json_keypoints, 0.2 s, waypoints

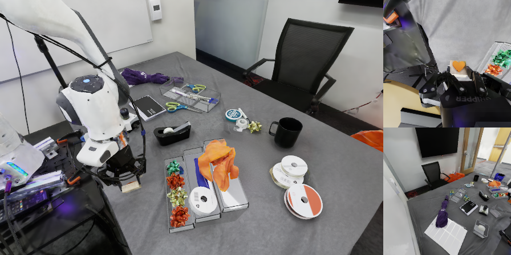R 280 -308 68, -4 -11 -99, 97 -23 -1, 53. Camera 262 -714 603, 41 62 -67, 81 -59 -5
{"arm": {"points": [284.2, -295.1, 187.7, 243.9, -299.1, 68.9, 315.3, -316.3, 67.9]}}

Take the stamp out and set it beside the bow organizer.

{"arm": {"points": [288.1, -280.6, 184.8, 260.4, -315.3, 72.1, 292.8, -323.5, 71.6]}}
